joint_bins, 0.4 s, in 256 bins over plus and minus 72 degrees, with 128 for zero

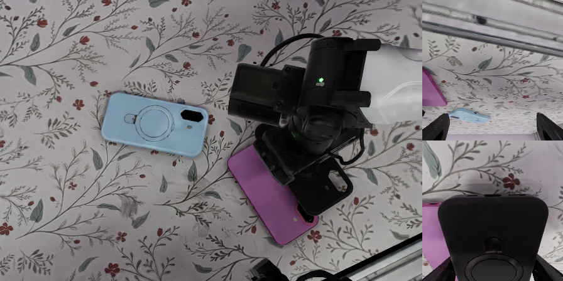R joints 51 118 87 -62 -3 44, 223 -105 37, -7 -1 -100, 12 -99 0, 75. L joints -83 107 83 -70 -19 83, 92 81 93, 34 11 -93, -22 97 4, 95. Camera 126 83 746, 23 -11 -97, -42 -91 1

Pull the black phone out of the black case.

118 122 108 141 129 123 91 136 128 129 126 133 87 255
